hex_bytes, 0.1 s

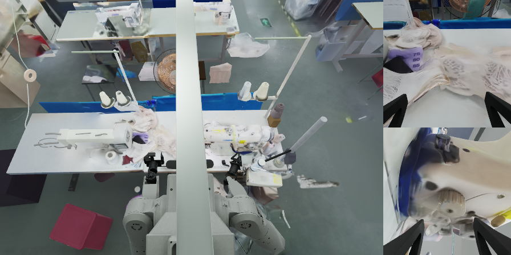R 335 1397 578, 42 -4 91, -32 -94 11, 58. L -278 1337 567, -4 34 94, 100 2 3, 89. Camera 1471, -1 86 51, 100 1 0

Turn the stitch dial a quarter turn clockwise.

7D98108607EE7E680256E800800800800800800019
